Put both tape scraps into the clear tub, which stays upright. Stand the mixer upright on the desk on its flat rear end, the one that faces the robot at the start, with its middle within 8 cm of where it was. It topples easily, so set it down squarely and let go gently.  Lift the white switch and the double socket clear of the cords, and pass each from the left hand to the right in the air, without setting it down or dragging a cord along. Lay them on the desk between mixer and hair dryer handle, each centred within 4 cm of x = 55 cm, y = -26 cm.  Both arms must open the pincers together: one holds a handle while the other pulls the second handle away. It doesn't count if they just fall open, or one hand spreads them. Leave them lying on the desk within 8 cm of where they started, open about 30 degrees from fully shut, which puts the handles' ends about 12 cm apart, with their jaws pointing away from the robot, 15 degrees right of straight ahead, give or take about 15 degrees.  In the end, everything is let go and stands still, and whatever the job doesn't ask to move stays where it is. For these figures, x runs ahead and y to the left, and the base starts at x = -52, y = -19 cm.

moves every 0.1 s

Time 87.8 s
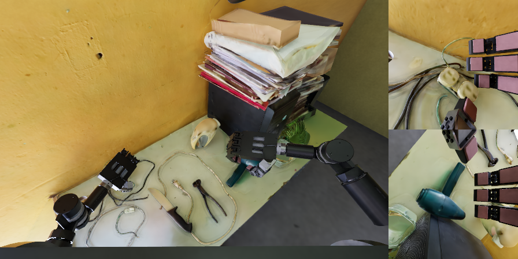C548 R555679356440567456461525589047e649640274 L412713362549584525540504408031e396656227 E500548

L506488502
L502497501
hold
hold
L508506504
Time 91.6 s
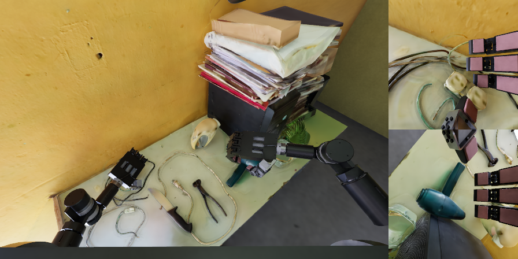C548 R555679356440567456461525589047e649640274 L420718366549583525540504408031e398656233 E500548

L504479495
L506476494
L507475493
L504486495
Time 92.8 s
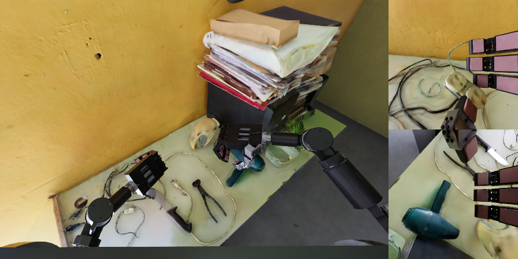C548 R538670355434546441464550579047e637637287 L445702354533593516511513401031e416652222 E500548

R460481501483502504500 L552485478502517514500
R461482500482502504506 L552485477502517514500
R461481500481503504506 L552485477502517514500e512496495
R461481500482503504500 L552486478502517514500e510497498
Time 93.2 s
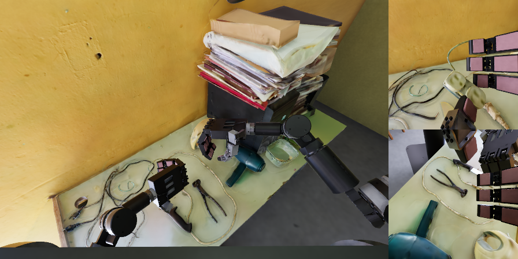C548 R522662355429523434463568563053e624632296 L468696344515598512483515403031e424650218 E500548

R460482500482502504500 L552485479503517515500
R461484498483502504500 L553485478502517515500
R461486497484502504500e458492507 L553485478502517515500e513496508
R463498493488501503500e458498499 L552484478502517514500e508500513
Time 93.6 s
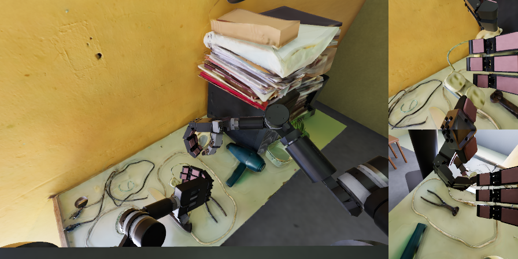C548 R505657354426503433461580546053e609628300 L490690334496599513455510411031e430647220 E500548

R462507487491501503500 L551484479503518515500
R465519482495501501500 L530491489501510508500
R466527479 L508497498e490507513
R466530478500499500506e469509482 Le481512514
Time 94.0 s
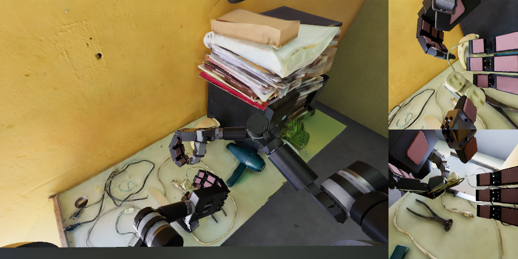C548 R491666346425498434461582542055e597630296 L501687330488598514445505417031e432647224 E500548

R467530478500500500506e468507482 L500499502
R480515486
R495504495 Le495503503
Le493504505
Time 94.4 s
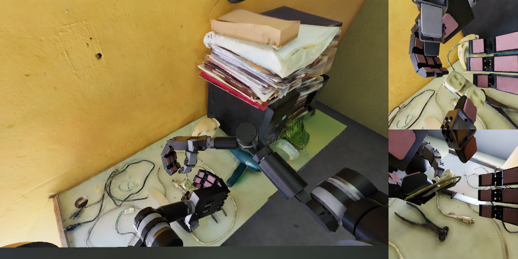C548 R484671342425498434461582542058e590632292 L501687330488598515444506417031e429649226 E500548

hold
hold
hold
R506508495
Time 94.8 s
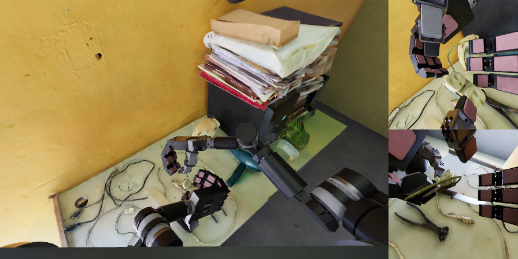C548 R485672341425498434461582542058e591633291 L501687331488598515444506417031e429649227 E500548

R512516489
R514520487
R514519488
R513516490
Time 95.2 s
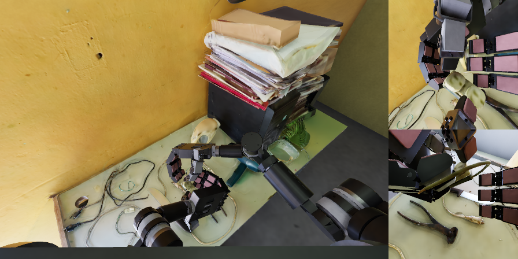C548 R490679337425498434461582542058e595638286 L501687331488598515444506417031e429649227 E500548

R511514491
R508512492
R507510494
R504505497
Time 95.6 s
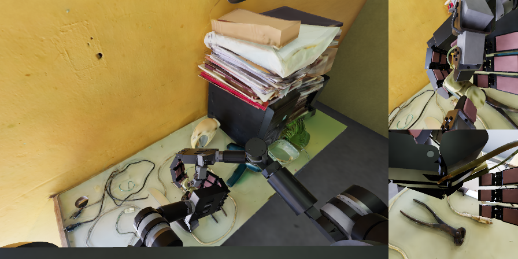C548 R493684334425498434461582542058e598641283 L501687331488598515444506417031e429649227 E500548

R501501499
R500500500500500500487
R501501500500500500487
hold
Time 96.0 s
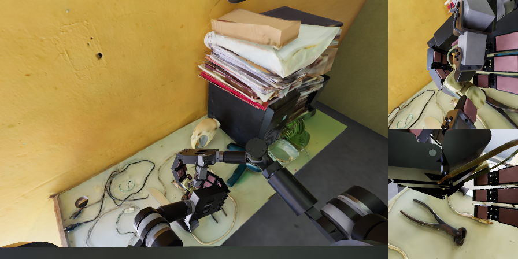C548 R493684334425498434461582542046e598641283 L501687331488598515444506417031e429649227 E500548

hold
hold
hold
hold
R500500500500500500487
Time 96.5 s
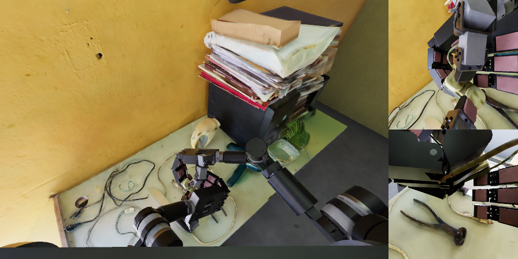C548 R494684334425498434461582542039e598641283 L501686331488598515444506417031e429649227 E500548

R500500500500500500487
hold
hold
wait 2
R500500500500500500487
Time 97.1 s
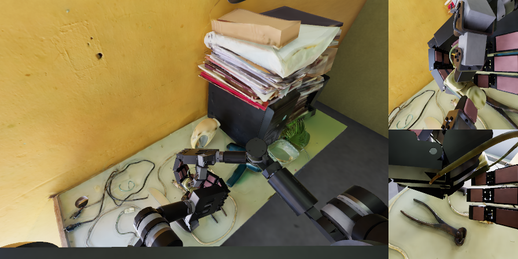C548 R494684334425498434461582542027e598641283 L501686331488598515444506417031e429649227 E500548

R500500500500500500487
hold
hold
hold
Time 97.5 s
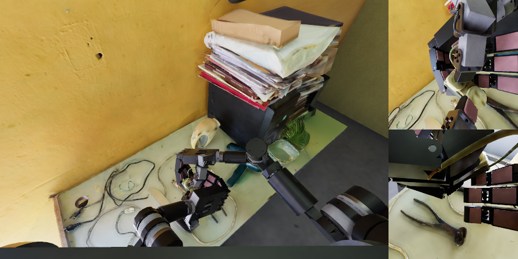C548 R494684334425498434461582542019e598641283 L501686331488598515444506417031e429649227 E500548

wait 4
L499501499
L499501498
L499501498500500500512e487507509
L499501498500500500512e483508512
L503505498501501501514
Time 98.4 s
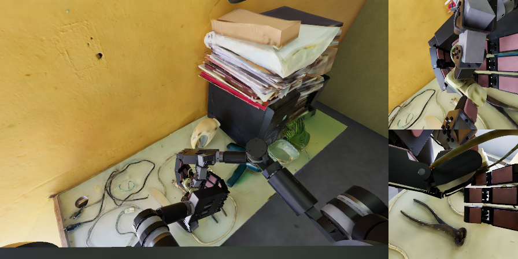C548 R494684334425498434461582542019e598641283 L501687330488598515444506417047e425651229 E500548

L508511493501500500510
R492490507 L509515491
R484480514 L507517491e493503502
R482471516 L502519493e488505505
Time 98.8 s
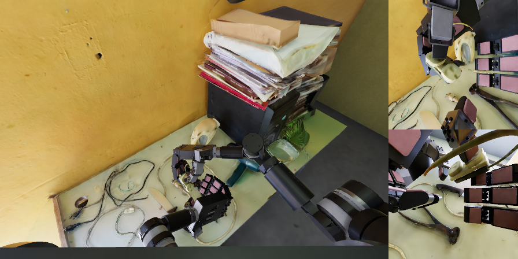C548 R489678337425497434461582542019e595637287 L504693326489598515445507417054e424652228 E500548

R483467515 L497521496
R484458514 L497514497
R485449513e482482513 L499504498
R492469508e486489506
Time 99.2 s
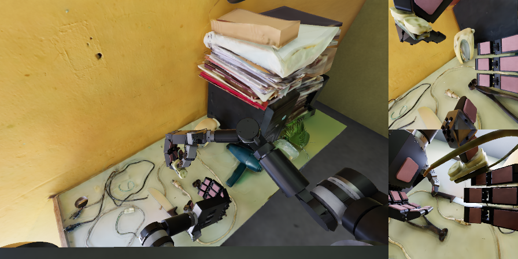C548 R483661343425498434461582542019e590631292 L503698325488598516444507417054e421653228 E500548

R497491502
hold
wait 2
R513510510509498495500 L475500491
R526520520519497490500 L450500482
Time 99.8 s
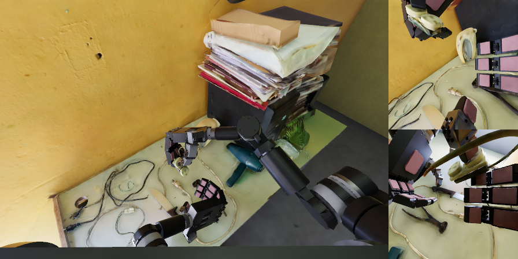C548 R487663346427509433464579549019e590631293 L496697323488598516444507417054e416654224 E500548

R530522524522497488500 L445502481499496498500
R531522524522497488500e509506497 L449502483499492496500
R531522524522497489500e509508494 L457501487498485493500e500490448
R529522522521498489500 L462501491497479490500e532476437
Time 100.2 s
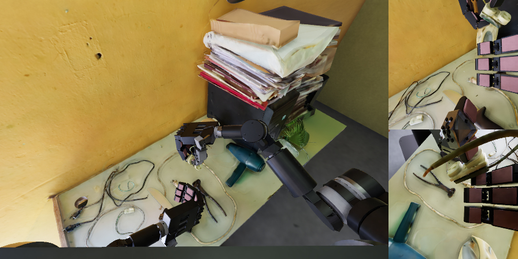C548 R500672357434544439474563573019e596633292 L476697317494599514460510409054e409652207 E500548

R530523523521498488500 L466502490495477488500
R531524523521497489500 L467502490495476487500
R531524522521497489500 L467501493496476488505e539468465
R531524522521497488500 L468501492496476488505e539468472
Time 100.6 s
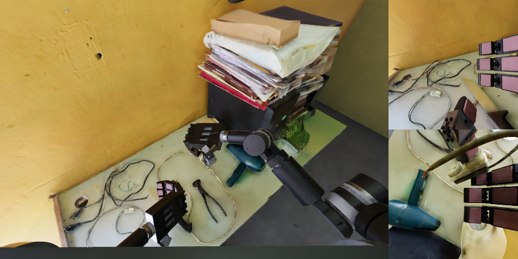C548 R511681366445569453479543588019e602637290 L463696315507599509491510401058e423641190 E500548

R530524522522497488500 L469500492496475487500
R531524522522497489500 L467500492496475487500
R531524521521497489500 L467500493496476488500
R531524522521498488500 L468500493496476488500
